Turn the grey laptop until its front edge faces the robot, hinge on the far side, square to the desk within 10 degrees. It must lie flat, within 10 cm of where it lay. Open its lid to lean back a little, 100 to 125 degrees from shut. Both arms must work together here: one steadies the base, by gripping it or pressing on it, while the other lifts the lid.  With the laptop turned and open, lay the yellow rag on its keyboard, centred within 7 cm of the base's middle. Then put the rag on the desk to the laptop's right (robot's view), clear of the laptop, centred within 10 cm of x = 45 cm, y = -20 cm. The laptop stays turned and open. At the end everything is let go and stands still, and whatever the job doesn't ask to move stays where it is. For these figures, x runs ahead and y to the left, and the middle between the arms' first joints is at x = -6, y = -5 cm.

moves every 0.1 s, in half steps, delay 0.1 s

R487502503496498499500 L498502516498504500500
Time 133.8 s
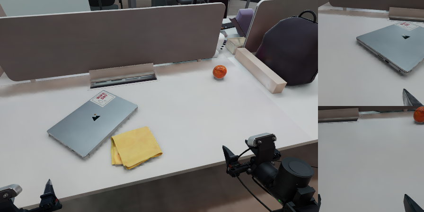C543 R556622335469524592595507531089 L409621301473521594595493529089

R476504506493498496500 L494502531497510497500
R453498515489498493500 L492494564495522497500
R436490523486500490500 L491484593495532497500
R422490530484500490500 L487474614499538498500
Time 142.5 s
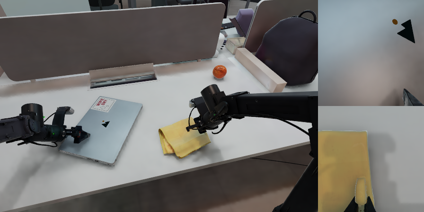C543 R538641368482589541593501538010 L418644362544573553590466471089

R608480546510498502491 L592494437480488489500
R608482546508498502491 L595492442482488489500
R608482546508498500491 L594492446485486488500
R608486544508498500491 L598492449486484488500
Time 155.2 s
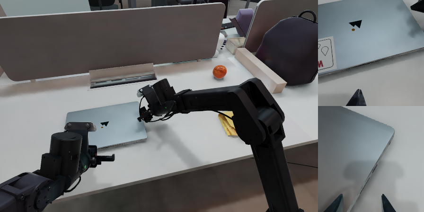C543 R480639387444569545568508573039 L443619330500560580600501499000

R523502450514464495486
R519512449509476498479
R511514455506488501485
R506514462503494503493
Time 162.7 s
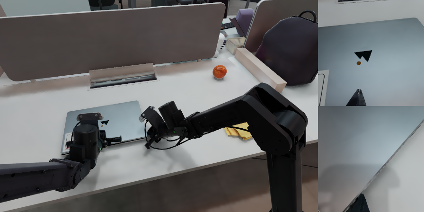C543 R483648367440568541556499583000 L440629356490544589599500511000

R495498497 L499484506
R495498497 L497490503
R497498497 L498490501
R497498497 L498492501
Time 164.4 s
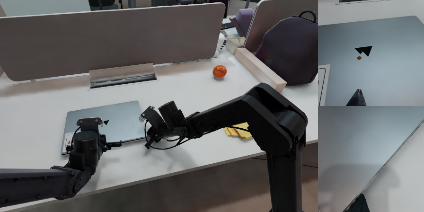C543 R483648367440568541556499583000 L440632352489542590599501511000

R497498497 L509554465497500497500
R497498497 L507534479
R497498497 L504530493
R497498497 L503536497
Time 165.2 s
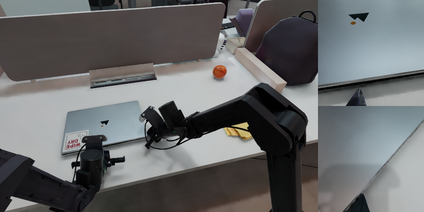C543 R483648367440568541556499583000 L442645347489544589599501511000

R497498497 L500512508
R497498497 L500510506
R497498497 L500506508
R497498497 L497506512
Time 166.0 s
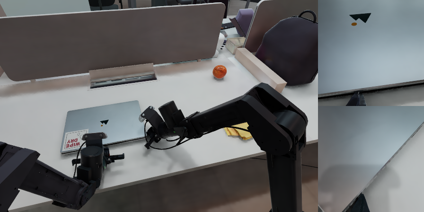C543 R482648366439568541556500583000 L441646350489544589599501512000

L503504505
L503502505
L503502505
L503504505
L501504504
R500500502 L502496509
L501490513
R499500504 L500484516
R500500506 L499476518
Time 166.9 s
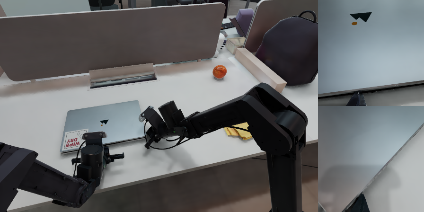C543 R482647366439568540555500583000 L440646350488546588599501513000

R500502508 L501470521
R504502509 L502462523507502498500
R503502511 L504454526509502498500
R505502514 L505446528513502497500
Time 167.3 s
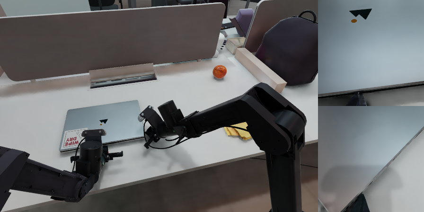C543 R481647366438568539554501584000 L439646351488550586599503512000

R506502516503504497500 L506436533516502496500
R510504517503506495500 L507428537516502494500
R512504518503506495500 L507422539520502495500
R514506518503508495500 L509422537522502495500
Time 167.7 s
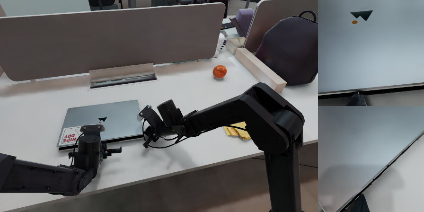C543 R479647366436567537552503585000 L438642352487552585599504513000

R520508520504508493500 L510426535522502495500
R522510520504510493500 L509432531522502495500
R523512522502510490500 L509436529520502495500
R523512522502510492500 L507438529520502495500
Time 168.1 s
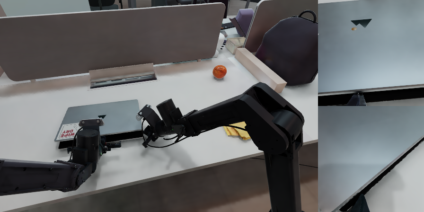C543 R479646366435566537551503586000 L438637354487550586599504513000

R522512520502510492500 L507438529520502495500
R520510518502510492500 L505440528520502495500
R520510518502510492500 L505440528519502497500
R520510518502510492500 L504446524517502496500
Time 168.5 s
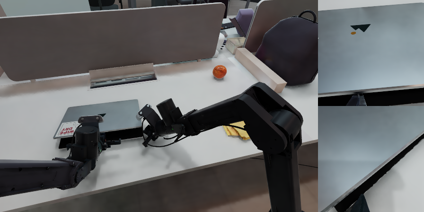C543 R479646367435567537552503585000 L438635356488549586599503512000

R521510516502510492500 L505454522517500496500
R517508513501508494500 L505458520516500496500
R510504509 L503460519516500496500
R505502503 L503460519516500496500
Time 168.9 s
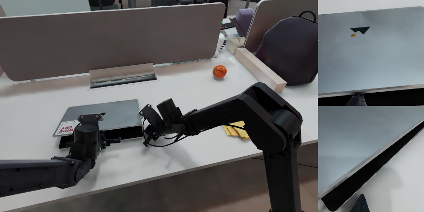C543 R480647368438568539554501584000 L438633356488548587599503512000

R504502501 L505460520516500496500
L504464517516500496500
L503476511511500497500
L501490504
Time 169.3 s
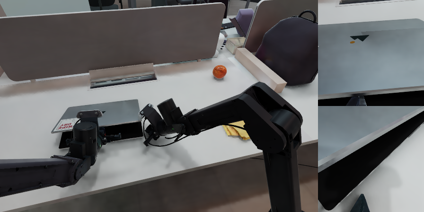C543 R481647369439568540555500583000 L439629359489543590599501512000

hold
hold
hold
R506488501502502500500
R509476504503504503500
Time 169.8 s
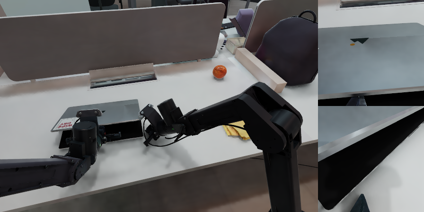C543 R481648369439568540555500583000 L439628359489541590599501512000

R505462505508516510500
R499458506514526518500
R469466494513524516500
R438470484511518515500
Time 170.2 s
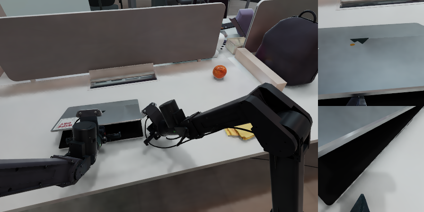C543 R482644368441564549563499577000 L439628359489541590599500512000

R436490484506510510500
R451512490503506505500
R483526494
R503528495
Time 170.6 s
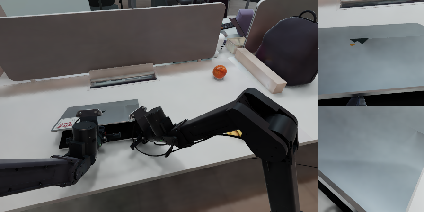C543 R472644365441560554567499574000 L439628359489541590599500512000

R510528492
R516540486
R514538487 L494488509502504500500
R514538487492500492500 L487476517506506501500
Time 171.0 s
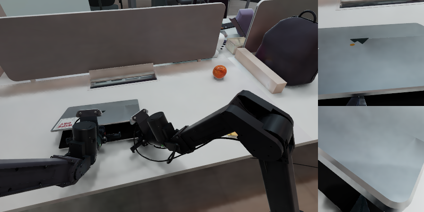C543 R472645365438554557568499574000 L439628359490541590599500511000

R514538487490500491500 L481466526510506502500
R514538487490500491500 L474462528512506503500
R514538487490500491500 L473456532516504504500
R514538487490500491500 L473454534515500506500
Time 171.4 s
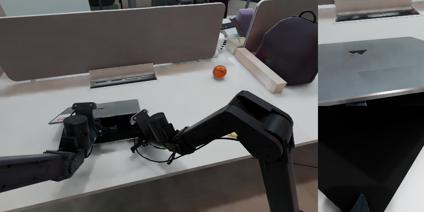C543 R472645365438553558568499574000 L437621364496535594600498505000

R514538485490500491500 L475452541517496504500
R512538485490500491500 L474452545519494505500
R514538485490500489500 L473454551519494505500
R514538487490500489500 L471456557517494504500
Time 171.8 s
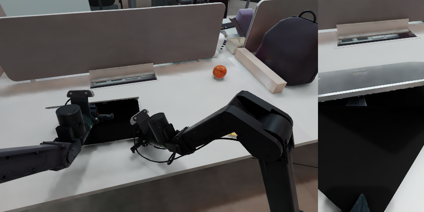C543 R472645365438553558568499574000 L435610372498522598600499503000

R514538487490500489500 L474476537510494502500
R514538487490500489500 L473486541504494501500
R514538487490500489500 L474486555501494502500
R516538487490500489500 L477498542497494503500
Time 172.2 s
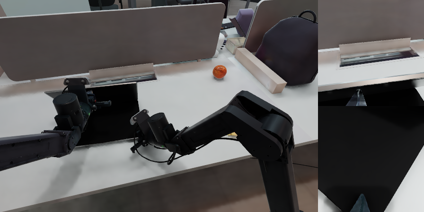C543 R472645365438553558568499574000 L432602382497512599600499503000

R514538487490500489500 L475508541493496502500
R514538487490500489500 L475510558491496502500
R514538487490500489500 L477518542489496501500
R514538487490500489500 L476526544487496503500
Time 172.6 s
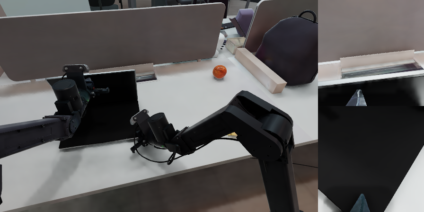C543 R472645365438553558568499574000 L429596392497508600600499503000

R514538487490500489500 L474530560487496503500
R514538487490500489500 L476536544485496500500
R514538487490500489500 L476544544485496500500
R514538487490500489500 L473548559483496502500
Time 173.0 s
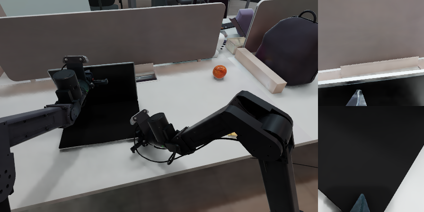C543 R472645365438553558568499574000 L427593402497506600600499503000

R514538487490500489500 L476550545483496502500
R514538487490500489500 L475560541481494501500
R514538487490500489500 L477564548481494501500
R514538487490500489500 L476568544481496501500
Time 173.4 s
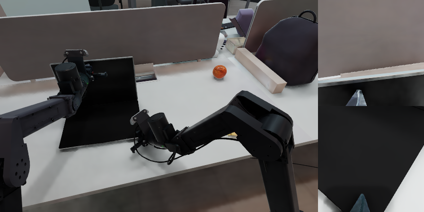C543 R472645365438553558568499574000 L424593412497505600600499503000

R514538487490500489500 L477570533481496501500
R514538487490500489500 L478572529481496501500
R514538487490500489500 L481572526479496501500
R514538487490500489500 L483572518479496501500
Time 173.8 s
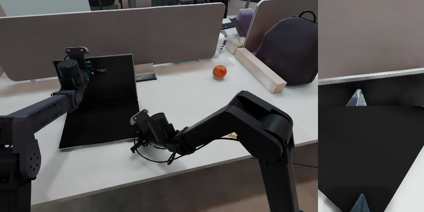C543 R472645365438553558568499574000 L422594419497504600600499503000

R514538487490500489500 L484572514477496500500
R514538487490500489500 L484572514477494500500
R514538487490500489500 L484574513479494501500
R514538487490500489500 L482574512479494501500
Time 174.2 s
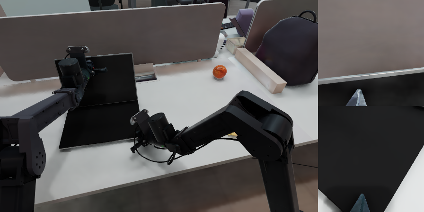C543 R472645365438553558568499574000 L421595422497504600600499503000

R514538487490500489500 L482574514479496501500
R514538487490500489500 L483574508477496500500
R514538487490500489500 L485570502477496500500
R514538487490500489500 L488570499477496500500
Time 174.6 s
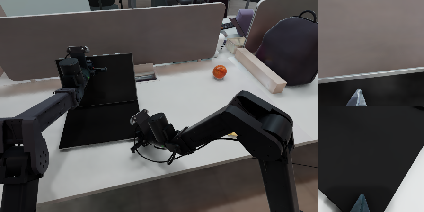C543 R472645365438553558568499574000 L420596424497504600600499503000

R514538487490500489500 L492568500479496501500
R514538487490500489500 L494568500479496501500
R514538487490500489500 L494568500479496501500
R514538487490500489500 L496560499482498499500
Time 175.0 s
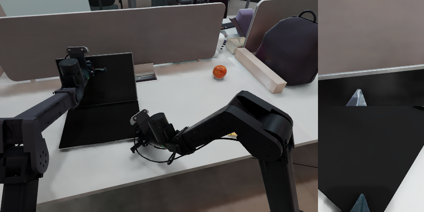C543 R472645365438553558568499574000 L419598424495506600600499505000

R516538487490500489500 L498542500486500498500
R514538487490500489500 L500524500492500500500
R514538487490500489500 L502514500
R514538487490500489500 L502504499
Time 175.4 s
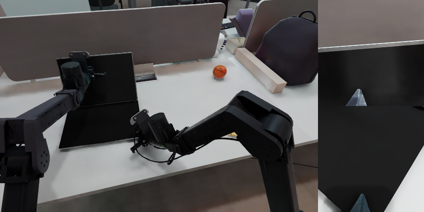C543 R472645365438553558568499574000 L419604424495513599600500506000

R514538487490500489500
R514538487490500489500
R514538487490500489500 L502496500
R514538487490500489500 L502496500
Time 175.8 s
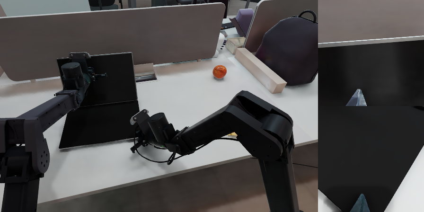C543 R472645365438553558568499574000 L419605424494514599600500506000

R523522483490500489514 L504494483
R532506479490500489507 L506492467
R553476477490500489512 L510472437
R563444481493500494508 L512446414513500499500
R578438493498506500516 L506442403515502500500
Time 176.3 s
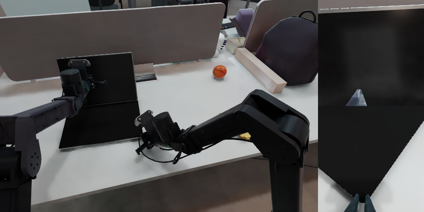C543 R480643361441559555568500573012 L419609414494519598600500506000

R595454501498510500511 L500454397510502501500
R610484507495514497515 L486468395502506500500
R611492512497516497510 L475472397498510501500
R608496513497514497514 L466478400496512501500
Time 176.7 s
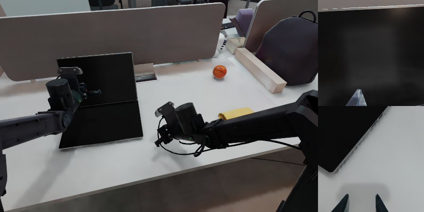C543 R499635362447561559575500566032 L418605393496520598600500504000

R606494513496514499510 L468486401494514500500
R606494513496514499514 L470494399492514500500
R606496513496514499510 L470494399491514502500
R608496513496514499514 L468496401491516502500
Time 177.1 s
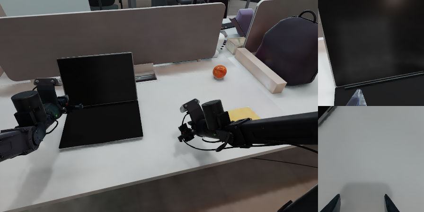C543 R522634365456563564582500557050 L410605373502527596600500498000

R606496513496512499510 L468498401491516502500
R606496513497512497514 L470500399489516501500
R604498512497512497510 L472500398489516501500
R606498513496512499514 L470502397489516501500
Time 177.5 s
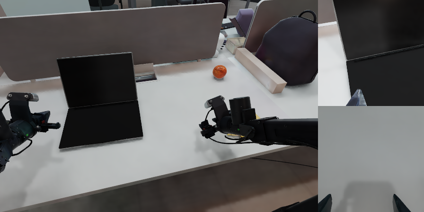C543 R544634369465565567589500546068 L402605353508535593600499491000

R606498513496512499510 L472506398489516501500
R594494512498510500512 L476506407490514499500
R581494513498508500508 L482504417490514499500
R554496508498504500506 L490502442494512500500
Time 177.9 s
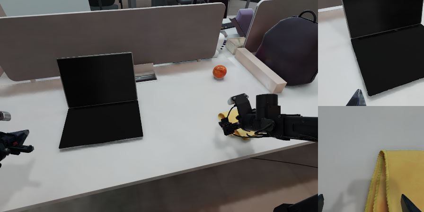C543 R565634371473567569593500536084 L395606334514542590599498486000

R532498504 L499500463498512501500
R508498502 L503492486502508500500
L505490497504506501500
R495496503 L504488501504504501500
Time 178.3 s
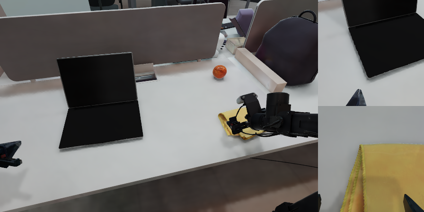C543 R572634372475568569594500534088 L394608327517545588598497482000

R495496503 L503486503504504501500
R493496502 L503486503
R496498501 L503488503
L504492501
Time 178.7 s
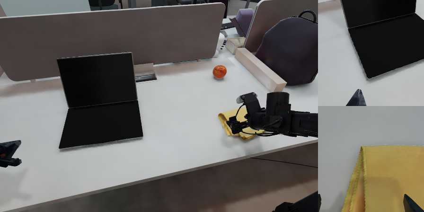C543 R572633372474568569594500535088 L394607327518545588598498481000

L501494502
L500496502
hold
hold
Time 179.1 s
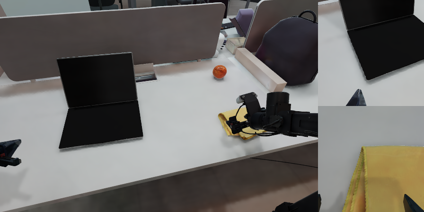C543 R572633372474568569594500535088 L394606327518544588598498480000

hold
R499516506500504500500
R499530512500506500500
R500544515500510498500
R504544516502512499500
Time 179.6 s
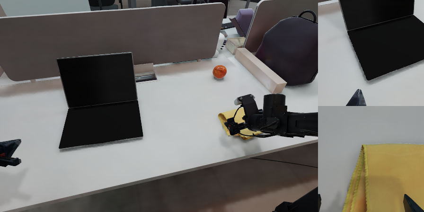C543 R571637373474568568594501534088 L394606327518544588598498480000

R505536514502510499500
R505526512502508499500
R504522509
R503522505
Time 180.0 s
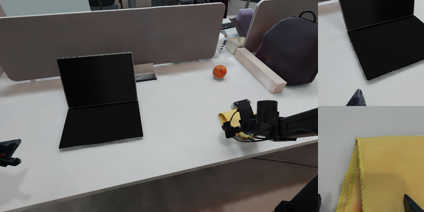C543 R571644375477568569595500531088 L394606327518544588598498480000

R504520501
R503524495
R502528490
R503530488494502500500
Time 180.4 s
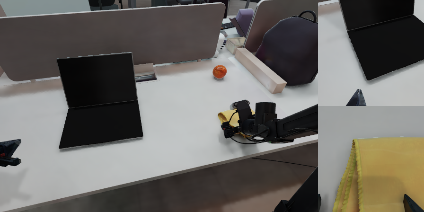C543 R571646377478566572595498531088 L394606327518544588598498480000

R503534486493502502500
R502534484491502502500
R499532479489502501500
R500532477487504501500
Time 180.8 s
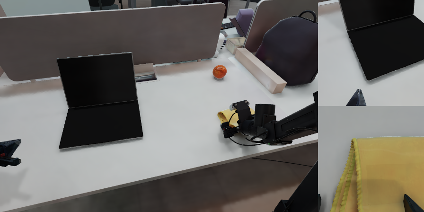C543 R571646379478563574595497531088 L394606327518544588598498480000

R500530475485504500460
R502530476485504502460
R496532474484502504460
R503534474483504502460
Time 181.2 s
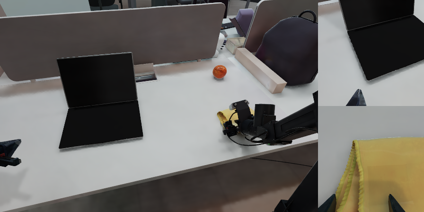C543 R570646379476562574595498532050 L394606327518544588598498480000

R508536475484506498460
R512536476484508498468
R513538472484508498480
R513534474484508498491
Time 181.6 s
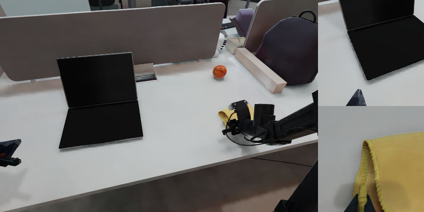C543 R569646379475562574594499533010 L394606327518544588598498480000

R512530476486508497491
R512530478486508497491
R512530478486506497491
R512530478486506497491
R512530478486506497491
R512530478486506497491
R512530478486506497491
R512530478486506497491
R510530478486506497491
R510530478486506497491
R512530478486506497491
R500512475486506497491
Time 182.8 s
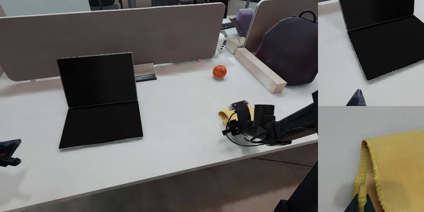C543 R569646378475563574594499533010 L394606327518544588598498480000

R488496474486506497491
R461466474488506499491
R439436480494502500491
R412430496
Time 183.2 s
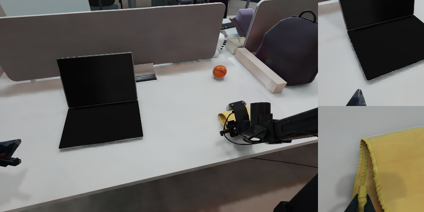C543 R565643374478569569595499530010 L394606327518544588598498480000

R399444507504500501491
R390464511
R388470519505500503491
R385474520505500503491
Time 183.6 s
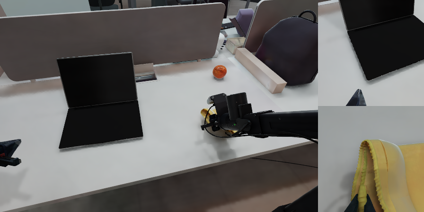C543 R544636374477570568594499533010 L394606327518544588598498480000

R383476520
R383474522505502503492
R383474522505502503492
R385474520
